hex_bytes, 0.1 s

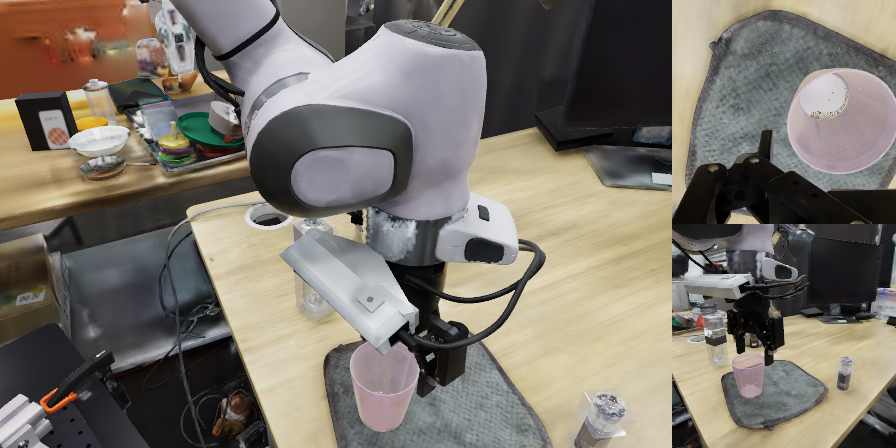R 65 424 341, -1 100 -2, -59 1 81, 88. Camera 511, 0 57 82, 100 0 0

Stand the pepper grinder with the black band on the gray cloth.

7D78F372380B7FE7F5000
